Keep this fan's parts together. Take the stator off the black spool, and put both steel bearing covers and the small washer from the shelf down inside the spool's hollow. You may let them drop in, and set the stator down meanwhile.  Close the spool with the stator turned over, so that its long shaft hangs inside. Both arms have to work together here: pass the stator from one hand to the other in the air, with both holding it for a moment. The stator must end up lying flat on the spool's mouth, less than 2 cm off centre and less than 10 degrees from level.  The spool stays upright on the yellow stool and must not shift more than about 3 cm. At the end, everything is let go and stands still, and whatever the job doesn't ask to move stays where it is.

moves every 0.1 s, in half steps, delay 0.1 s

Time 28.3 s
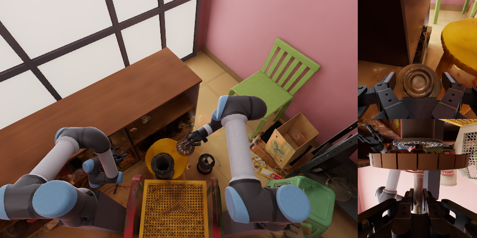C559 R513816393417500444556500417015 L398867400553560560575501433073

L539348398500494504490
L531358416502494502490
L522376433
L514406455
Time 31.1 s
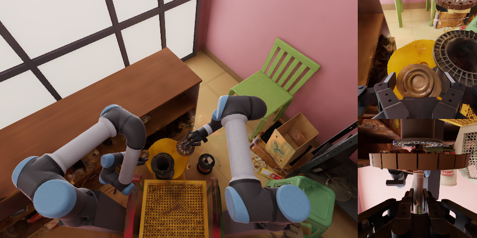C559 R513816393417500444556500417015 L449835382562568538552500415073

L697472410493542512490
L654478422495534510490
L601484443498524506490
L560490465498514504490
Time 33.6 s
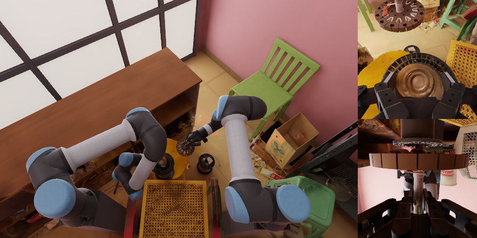C559 R513816393417500444556500417015 L476831369565573522532500405073

hold
L502500500500500500514
L502500500500500500512
L502500500500500500512
L502500500500500500512
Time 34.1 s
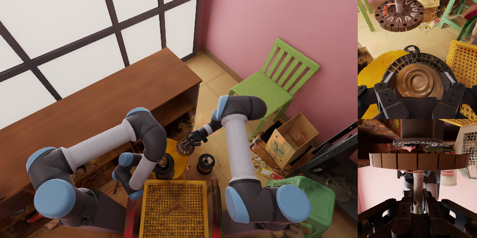C559 R513816393417500444556500417015 L476831369565573522532500405074

L502500500500500500510
hold
hold
hold
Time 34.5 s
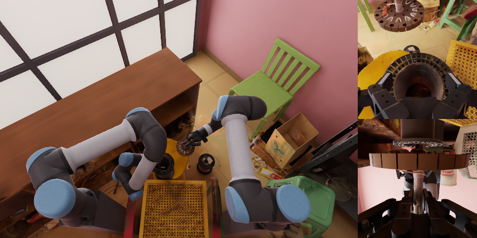C559 R513816393417500444556500417015 L476831369565573522532500405084

hold
hold
hold
hold
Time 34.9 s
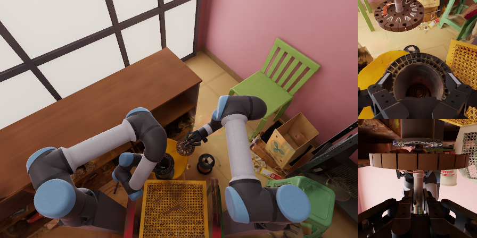C559 R513816393417500444556500417015 L476831369565573522532500405085

hold
L494502506498498500500
L473506515496492498500
L440516529492484496500
L400526543486476493500
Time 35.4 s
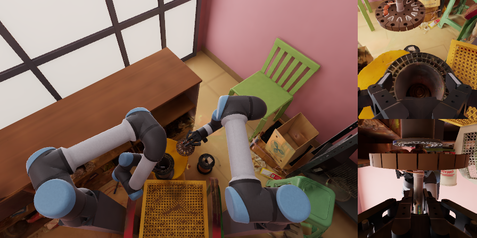C559 R513816393417500444556500417015 L475831369565573522533500406085

L357538550480466491500
L319546550477458487500
L289550545475450483500
L270552532473444477500
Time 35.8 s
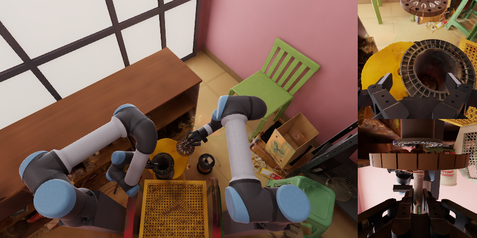C559 R513816393417500444556500417015 L461835375564572526544492411085

L259552515473440473500
L260548495476438471500
L269544476478438469500
L286538461482442469500
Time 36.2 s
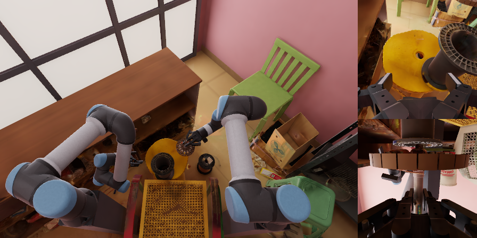C559 R513816393417500444556500417015 L433841379564569534563478425085

L310532450486446469500
L341524445488452471500
L373518447491460476500
L410512457495470482500
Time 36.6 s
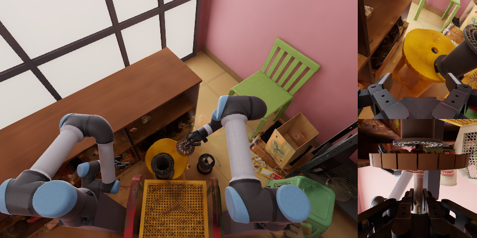C559 R513816393417500444556500417015 L409844375564563544574465443085

L444508469497480488500
L467506478498488492500
L483504487498494496500
L493504490
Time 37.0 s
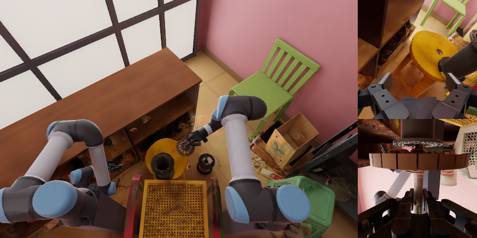C559 R513816393417500444556500417015 L401845371563560549577459451085

L496502492
L498502494
L500502494
L500502496
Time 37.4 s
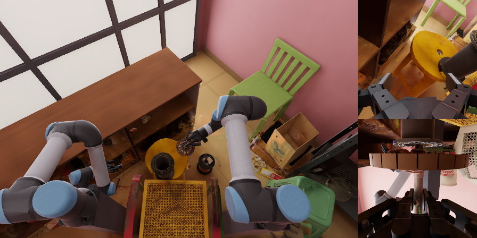C559 R513816393417500444556500417015 L400846370563560550577458452085

hold
hold
hold
hold
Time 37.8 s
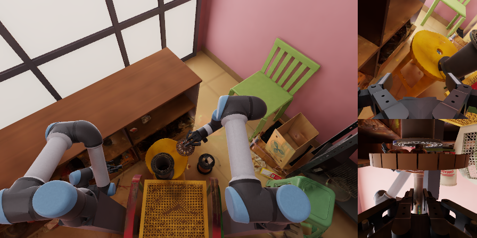C559 R513816393417500444556500417015 L400846370563560549577458452085

hold
L496506508500498502500
L487526521498492506500
L469554546493484512500
L450586573489474519500
L428616602487462527500
L409636627486450533500
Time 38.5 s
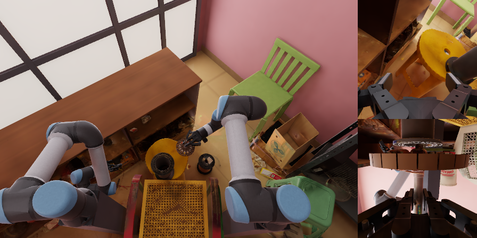C559 R513816393417500444556500417015 L397851374557564551582461458085

L392644648486440537500
L379644664490432542500
L373632671494428542500
L368614675498424542500
